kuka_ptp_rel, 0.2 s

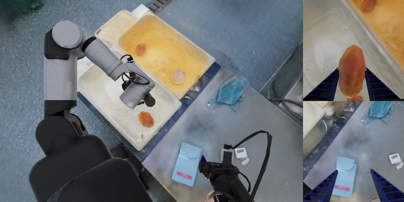R joints -59 -78 35 -124 -88 70 -80, 394 -150 244, 35 42 -84, 77 -64 0, 75. L joints -96 82 -90 -132 77 95 -55, 311 333 188, 16 50 -85, 94 -34 -2, 54. Camera 202 19 958, 16 24 -96, 83 -55 0

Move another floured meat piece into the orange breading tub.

R: GRIP(74.9)
L: PTP_REL {A1 0.14, A2 3.30, A3 -0.13, A4 8.70, A5 -2.46, A6 -5.10, A7 16.16}
L: GRIP(51.1)
